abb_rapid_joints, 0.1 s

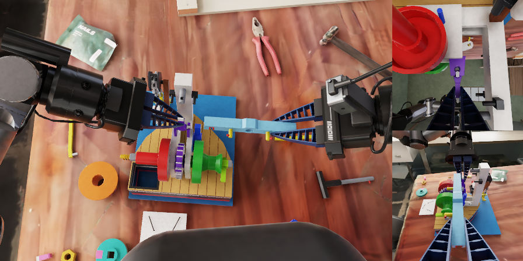R joints -17 -97 15 -113 28 -54 10, 331 -167 258, 13 85 -50, 99 -15 0, 18. L joints -47 43 -21 -89 109 80 -27, 379 11 213, -13 -86 -50, 99 -16 1, 8. Camera 134 -7 775, 37 -3 -93, -7 -100 0
T_ROB_R: MoveAbsJ [-16.6,-97.2,14.5,-113.2,28.5,-53.7,10.2], vmax, fine, tool0;
T_ROB_R: g_MoveTo 18.0;
T_ROB_L: MoveAbsJ [-47.2,42.5,-21.0,-89.4,109.3,79.7,-26.7], vmax, fine, tool0;
T_ROB_L: g_MoveTo 7.8;

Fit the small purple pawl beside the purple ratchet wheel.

T_ROB_R: g_MoveTo 2.7;
T_ROB_L: MoveAbsJ [-46.6,42.2,-21.2,-89.0,109.1,79.5,-25.8], vmax, fine, tool0;
T_ROB_L: g_MoveTo 0.0;
